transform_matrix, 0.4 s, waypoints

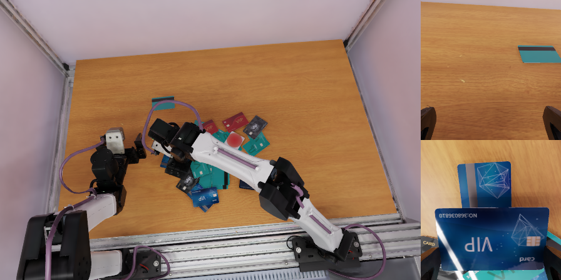R 304 120 55, 8 17 -98, 92 -39 1, 84. L 391 298 73, 90 -4 -43, -2 -100 5, 93. Camera 68 32 864, 34 -1 -94, -9 -100 -2
right matrix: 0.386 0.919 0.079 0.304 0.903 -0.394 0.171 0.120 0.188 0.005 -0.982 0.055; gripper: 0.084
left matrix: 0.431 -0.023 0.902 0.391 0.038 -0.998 -0.044 0.298 0.901 0.053 -0.430 0.073; gripper: 0.093

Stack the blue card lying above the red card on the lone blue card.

right matrix: 0.346 0.936 0.072 0.303 0.916 -0.353 0.191 0.126 0.204 0.000 -0.979 0.057; gripper: 0.081
left matrix: 0.431 -0.024 0.902 0.391 0.038 -0.998 -0.044 0.298 0.902 0.053 -0.429 0.074
